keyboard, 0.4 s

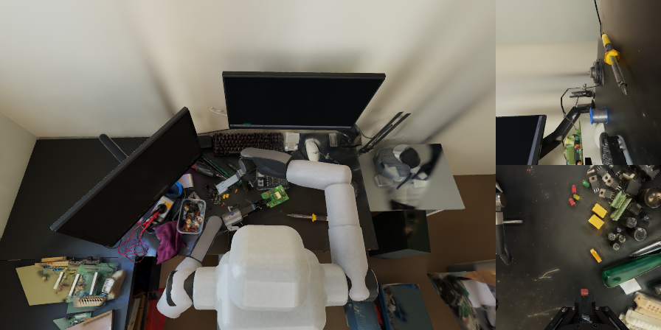R -17 1143 398, -6 100 -3, -44 0 90, 7. L 85 1095 318, 90 1 44, -1 100 1, 4. Camera 1192, -1 91 41, 100 1 0

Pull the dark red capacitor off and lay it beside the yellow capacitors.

R> a2 f13 s1 x4 L> x4
